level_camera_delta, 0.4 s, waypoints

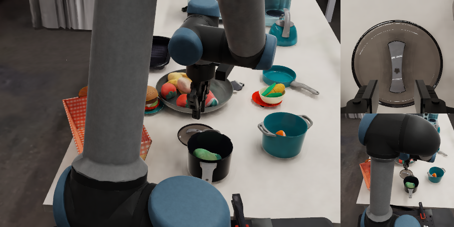R 77 642 940, 0 100 0, -39 0 -92, 30. Camera 737, 0 57 82, 100 0 0

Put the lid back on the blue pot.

R499561499500498500500
